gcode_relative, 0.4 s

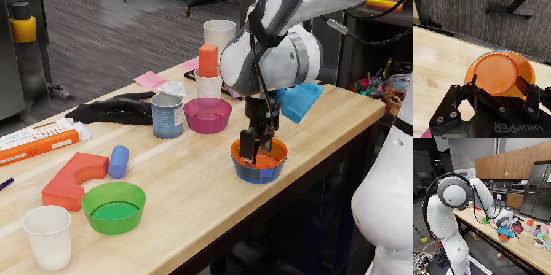R 365 -248 31, 0 0 -100, -5 100 0, 82. Camera -59 658 673, 45 -74 -51, -85 -52 0

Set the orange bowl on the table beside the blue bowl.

G91 G1 X-0.3 Y0.3 Z0.3 A0.1 B0.0 C0.0 S56.0
